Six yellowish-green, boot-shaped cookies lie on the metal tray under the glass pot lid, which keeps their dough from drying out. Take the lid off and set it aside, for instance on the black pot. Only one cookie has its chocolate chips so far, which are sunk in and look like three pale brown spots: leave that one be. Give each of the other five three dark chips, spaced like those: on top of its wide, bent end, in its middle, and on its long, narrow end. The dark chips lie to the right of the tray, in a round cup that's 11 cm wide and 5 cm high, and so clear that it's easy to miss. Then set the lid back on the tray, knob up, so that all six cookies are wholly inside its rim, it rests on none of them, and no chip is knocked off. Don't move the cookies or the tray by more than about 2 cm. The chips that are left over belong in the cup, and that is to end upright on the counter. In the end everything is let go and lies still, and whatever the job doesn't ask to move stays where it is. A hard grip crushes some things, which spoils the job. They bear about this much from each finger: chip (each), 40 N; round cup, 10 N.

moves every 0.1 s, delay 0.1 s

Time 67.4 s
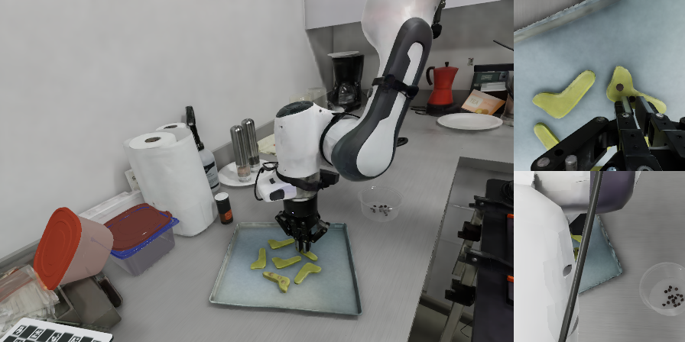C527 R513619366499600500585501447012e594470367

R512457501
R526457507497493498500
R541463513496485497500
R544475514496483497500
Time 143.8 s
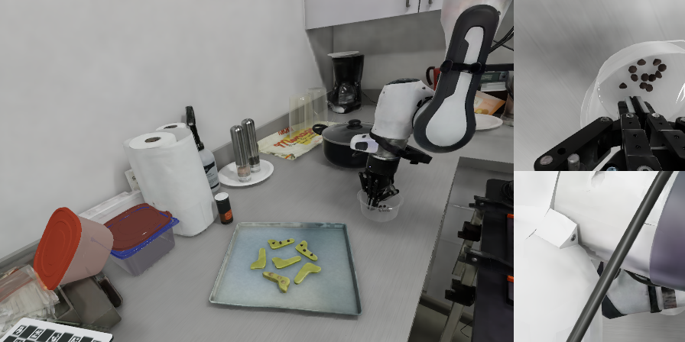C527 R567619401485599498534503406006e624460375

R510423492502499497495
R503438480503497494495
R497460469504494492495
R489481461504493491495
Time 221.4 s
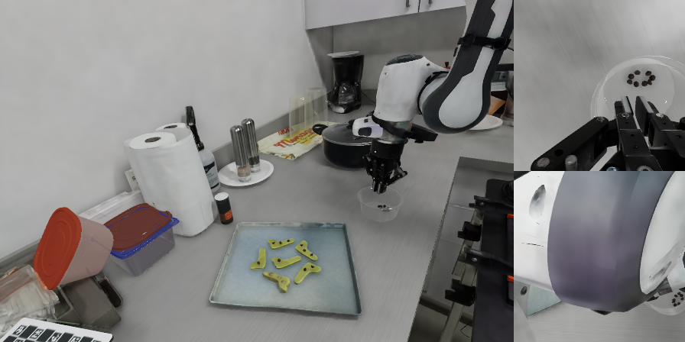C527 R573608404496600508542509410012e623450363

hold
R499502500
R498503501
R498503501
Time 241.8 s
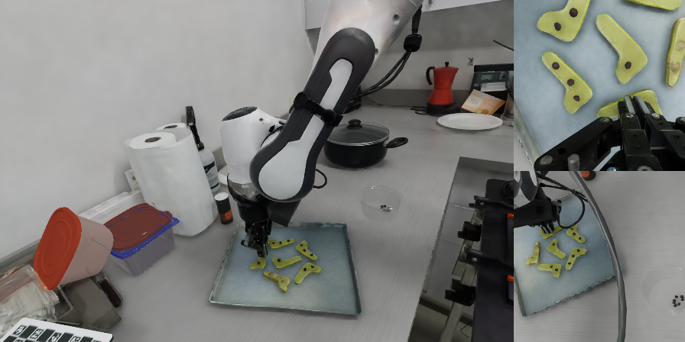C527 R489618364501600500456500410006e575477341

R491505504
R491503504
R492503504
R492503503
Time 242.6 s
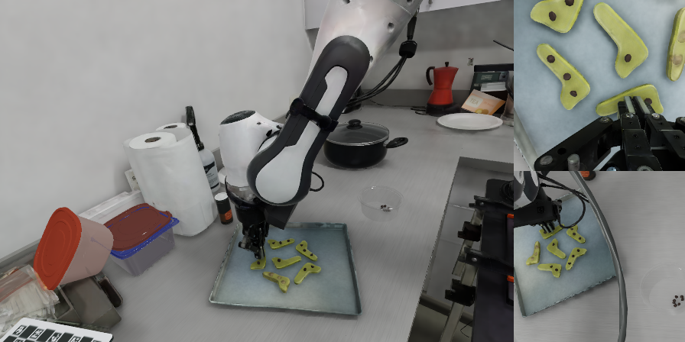C527 R487619364500600500456500410006e574479342

hold
hold
hold
hold
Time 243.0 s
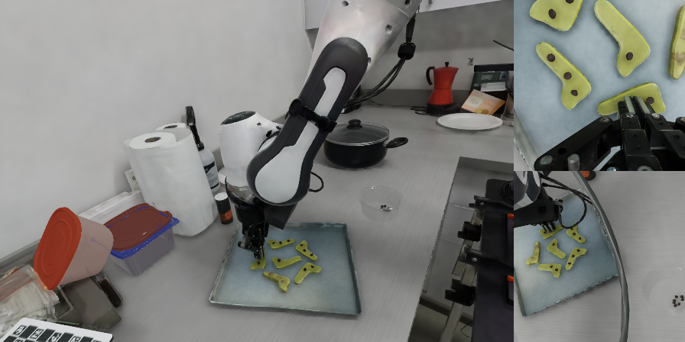C527 R486620365500600499456499410006e574479342

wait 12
R501499500501500499514
R501498500501500499507
R501497500501500499507
R501496500
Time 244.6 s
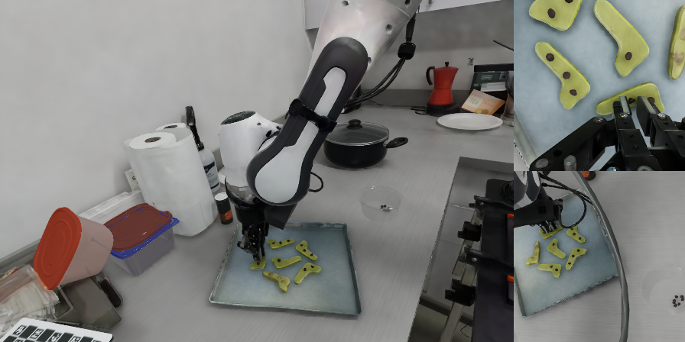C527 R486620365500600499456499410014e574479342

R502492500
R502489500
R507473501
R512459503
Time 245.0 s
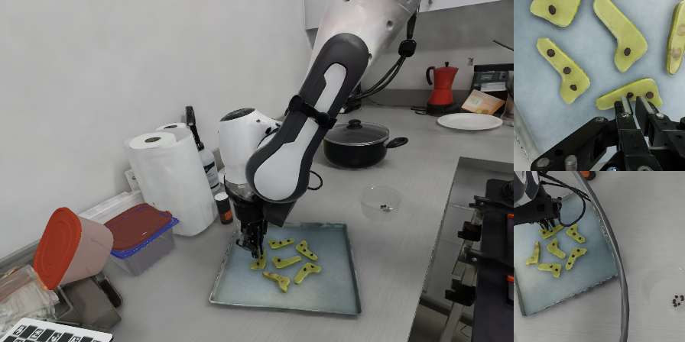C527 R485618365499600500456499410013e575478342

R527459508500498498500
R540465513500495498500
R550475516500493497500
R555485517500492497500
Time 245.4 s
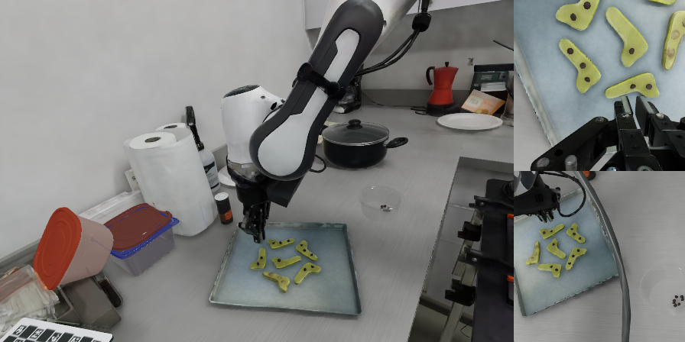C527 R492606368499600500459499409013e581469342

R554491517500492498500
R551494516500492500500
R549495516500492501500
R548494516500492501500
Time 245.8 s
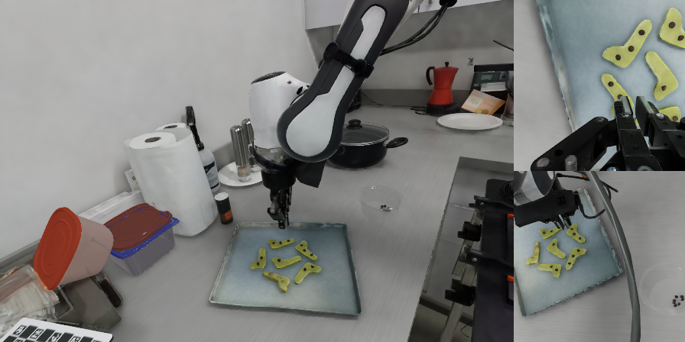C527 R505605374501600500465500406013e587463344

R547493516500492501500
R546492516500491501500
R546492516501491501500
R545492516501491501500
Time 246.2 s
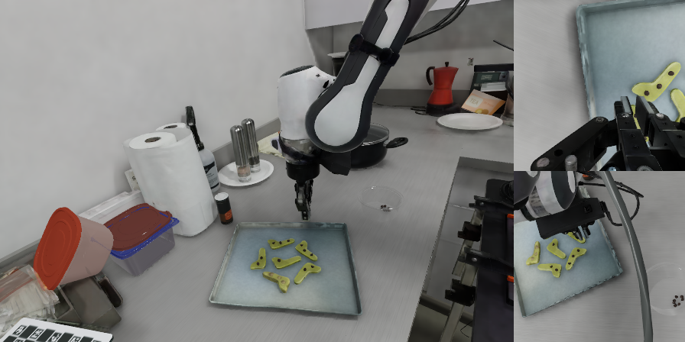C527 R521604380501600499473500404013e595457347

R545492516501492501500
R544491516500492502500
R543491517500492502500
R543491518501492502500
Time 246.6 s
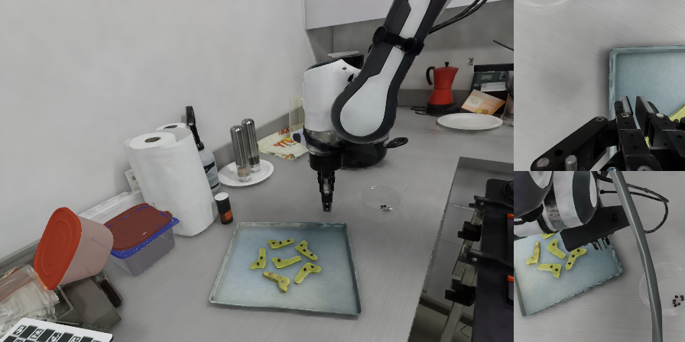C527 R536604385502600499481499402013e602453349

R543491518501492502500
R542491518501492502500
R542491518501491502500
R541491519501491502500
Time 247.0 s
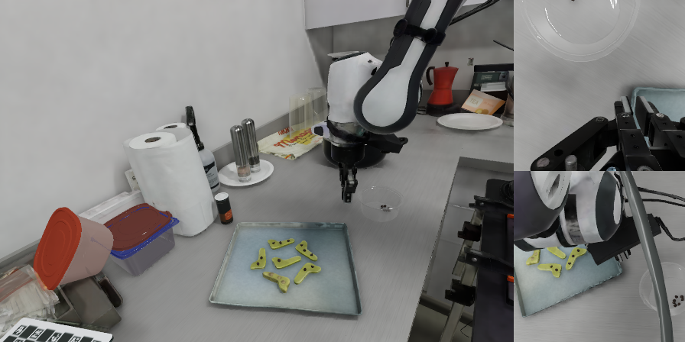C527 R550603391501600499488499401013e609449350

R541491519501492502500
R540491520501492501500
R538491519501492502500
R533492517501493502500
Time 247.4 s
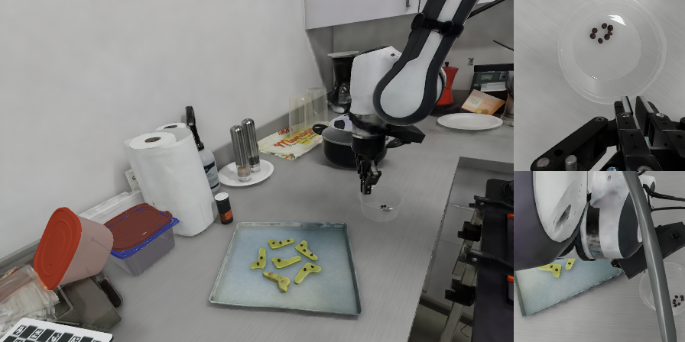C527 R562602396502600499495499400013e615447350

R526492515501494502500
R516499511501496502500
R507505508501498502500
R502509506
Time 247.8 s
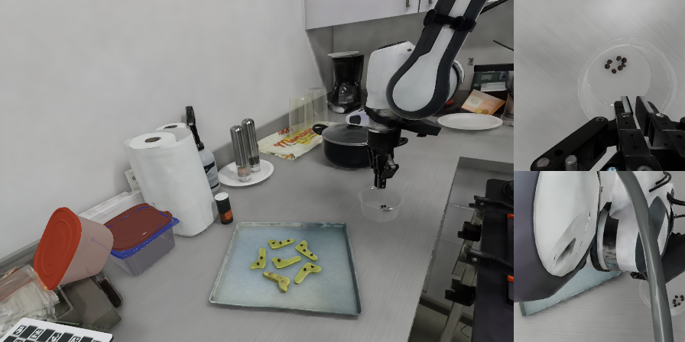C527 R572602399502600499501499400013e619446351

R499511506
R498512508501499502500
R498512509
R498513510
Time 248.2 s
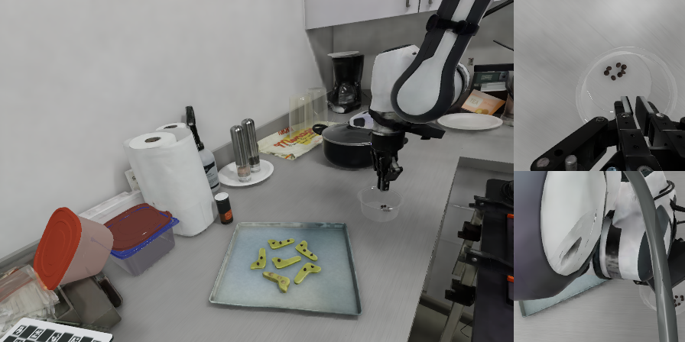C527 R573604399501600499502499400013e619446352

R498513509
R497511509
R496508509
R495506509
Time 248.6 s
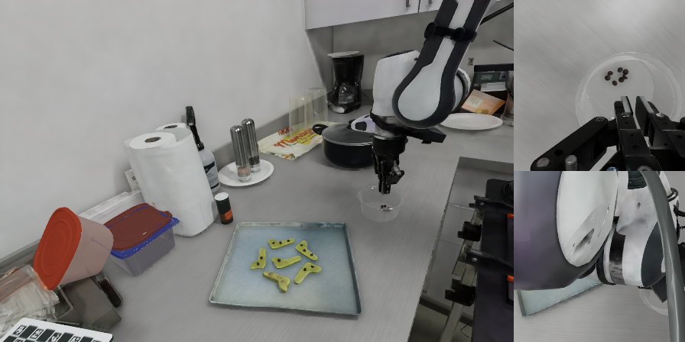C527 R575606399501600499503499400013e618448354

R495504509
R494503510
R495503509
R496502507
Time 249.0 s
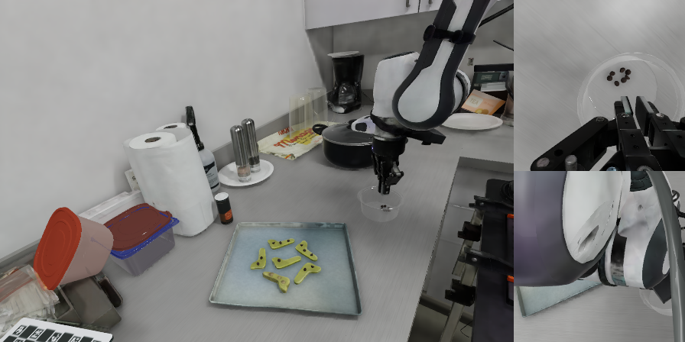C527 R574607400500600500502500400013e617448355

R497502504
R498501501
hold
hold
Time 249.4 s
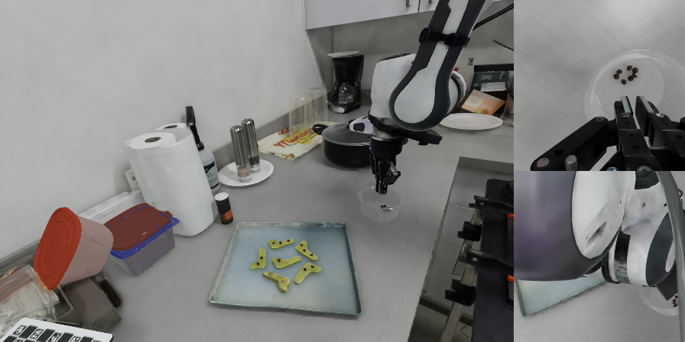C527 R573608402500600500502500400013e617449356

hold
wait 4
R499508500
R498517501
R498524501
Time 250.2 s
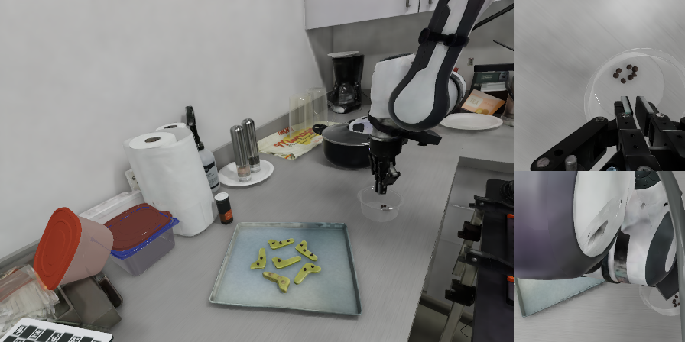C527 R573608401499600500503500400013e616450357

R498528501
R498523502
R498520503
R499517504
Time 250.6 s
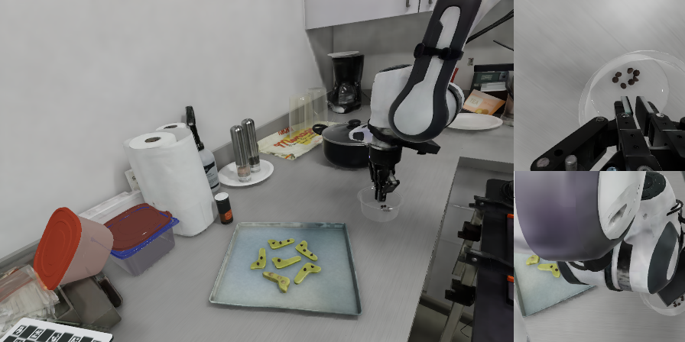C527 R573615401499600499503499400013e613453361

R499515504
R500514504
R500513503
R500512503
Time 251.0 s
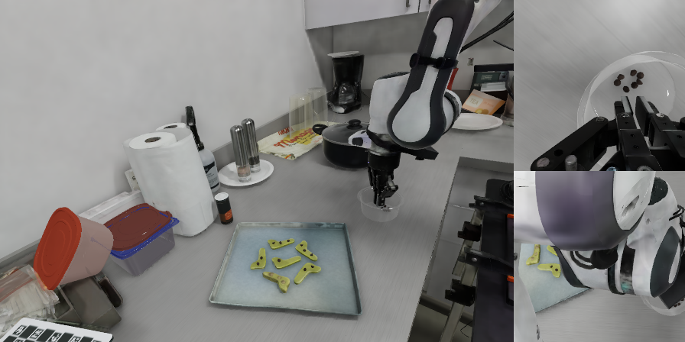C527 R572618401499600499503499400013e611456363

R500510503
R500509503
R501507503
R501507503
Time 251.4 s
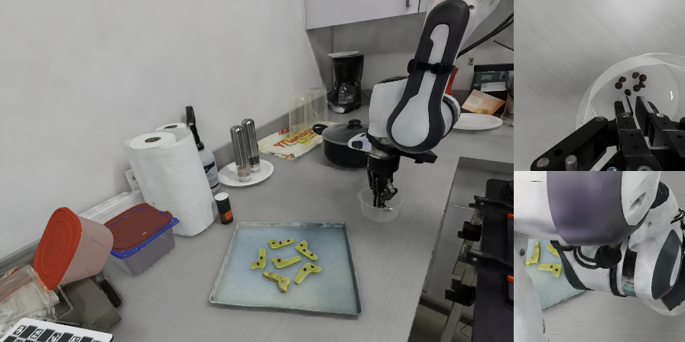C527 R572620401499600499503499400013e610457365

R501505503
R501505502
R501504502
R502503502
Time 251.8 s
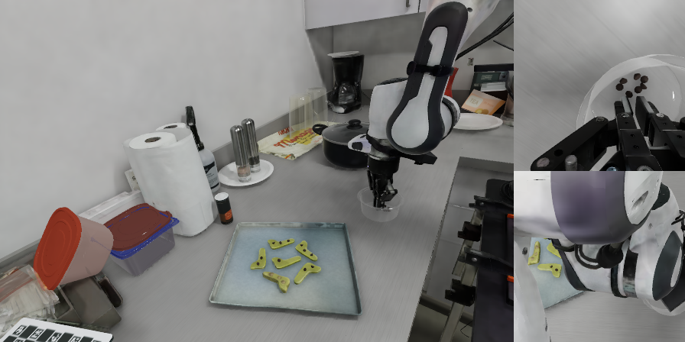C527 R572620401499600499503499400013e610457365

R503503502
R504503502
R503503502
R502503501
R501502500
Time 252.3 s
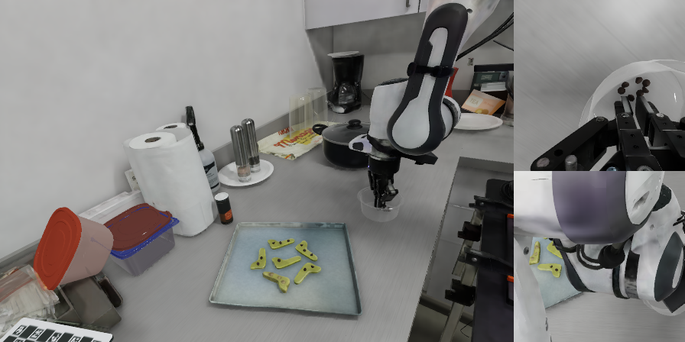C527 R573621402499600499503499400013e610458366

hold
hold
hold
hold
hold
